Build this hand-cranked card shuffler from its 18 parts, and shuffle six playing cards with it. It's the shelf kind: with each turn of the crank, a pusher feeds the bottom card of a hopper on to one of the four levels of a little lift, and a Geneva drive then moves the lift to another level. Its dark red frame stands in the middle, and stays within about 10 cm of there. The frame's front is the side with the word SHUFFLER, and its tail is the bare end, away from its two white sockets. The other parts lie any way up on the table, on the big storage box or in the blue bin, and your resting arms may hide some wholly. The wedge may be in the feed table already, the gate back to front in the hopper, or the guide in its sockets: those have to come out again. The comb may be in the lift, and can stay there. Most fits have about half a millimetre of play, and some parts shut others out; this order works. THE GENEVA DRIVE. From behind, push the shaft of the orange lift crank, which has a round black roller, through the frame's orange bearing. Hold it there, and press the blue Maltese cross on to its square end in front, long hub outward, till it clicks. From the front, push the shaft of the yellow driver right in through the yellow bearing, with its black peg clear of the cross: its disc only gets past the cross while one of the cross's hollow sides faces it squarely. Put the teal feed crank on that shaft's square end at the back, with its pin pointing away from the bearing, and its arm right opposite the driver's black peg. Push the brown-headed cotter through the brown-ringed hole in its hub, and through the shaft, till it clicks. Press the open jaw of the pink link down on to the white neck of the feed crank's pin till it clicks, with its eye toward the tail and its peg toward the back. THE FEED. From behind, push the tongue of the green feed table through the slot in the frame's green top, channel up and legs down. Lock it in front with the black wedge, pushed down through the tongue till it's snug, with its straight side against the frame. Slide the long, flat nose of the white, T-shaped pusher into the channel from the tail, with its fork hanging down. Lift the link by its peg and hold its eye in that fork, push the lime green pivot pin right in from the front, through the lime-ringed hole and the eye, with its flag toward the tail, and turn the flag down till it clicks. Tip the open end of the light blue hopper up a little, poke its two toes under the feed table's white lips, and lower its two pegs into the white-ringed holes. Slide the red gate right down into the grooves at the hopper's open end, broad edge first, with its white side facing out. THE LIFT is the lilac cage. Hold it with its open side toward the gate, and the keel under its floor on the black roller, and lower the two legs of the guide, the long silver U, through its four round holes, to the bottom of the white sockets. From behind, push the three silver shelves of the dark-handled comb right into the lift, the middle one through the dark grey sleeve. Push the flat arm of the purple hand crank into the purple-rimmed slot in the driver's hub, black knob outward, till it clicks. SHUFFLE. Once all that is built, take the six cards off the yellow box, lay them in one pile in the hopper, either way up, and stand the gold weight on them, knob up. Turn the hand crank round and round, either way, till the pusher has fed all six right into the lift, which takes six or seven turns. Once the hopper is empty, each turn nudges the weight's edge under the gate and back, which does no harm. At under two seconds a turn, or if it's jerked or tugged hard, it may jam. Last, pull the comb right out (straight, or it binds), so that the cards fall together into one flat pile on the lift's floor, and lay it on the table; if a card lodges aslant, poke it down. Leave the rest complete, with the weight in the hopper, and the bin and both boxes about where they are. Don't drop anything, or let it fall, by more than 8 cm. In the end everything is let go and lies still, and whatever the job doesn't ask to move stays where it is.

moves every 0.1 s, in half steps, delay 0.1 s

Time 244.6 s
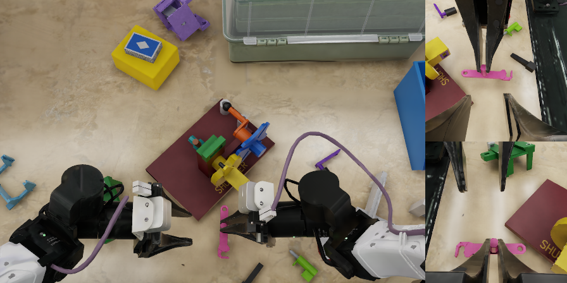C570 R503699284404527502503501600010 L492688281596529503504496400043

R510530473499490502490 L506488494507508495500
R511526472498490499490 L505490496505504496500
R511526472495490497490 L502496496
R513528471494490494490
R514532469490490493490
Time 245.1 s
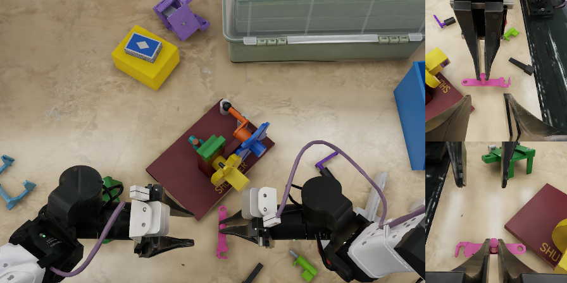C570 R502699284403523502502497600010 L493686280597526501500500400043

R514534469490492493490
R511532474490492493490
R508522484494496494490
R504506493
hold
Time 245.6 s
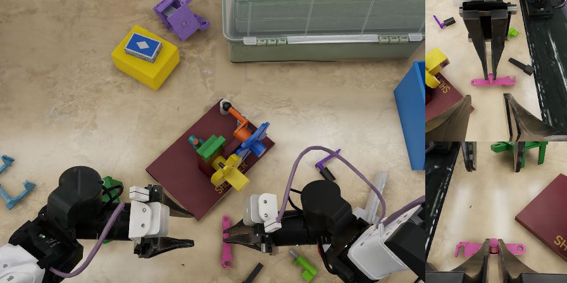C570 R504703280403526498498501600010 L493686280597526500500501400043

hold
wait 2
R499500502501500503490 L507504508503498499500
R498504504503500504490 L514506512
R499512502 L533520522508496493500
R501522498499500502490 L550530529513492489500
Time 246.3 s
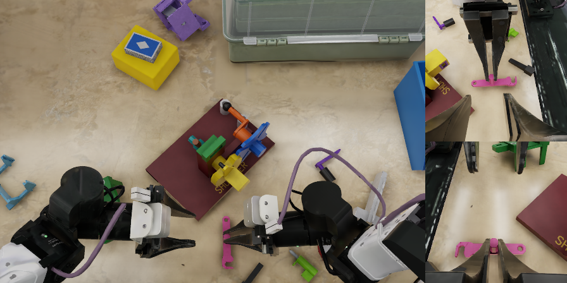C570 R504704280403525497498501600011 L494687280597526500500501400043

R501516498 L552556517508494493500
R499504502 L548564503505494496500
R512500499498500499520 L538538505506494494500
R523500499496500498520 L531518510506494492500
R549500497494500494518 L521492520509492491500
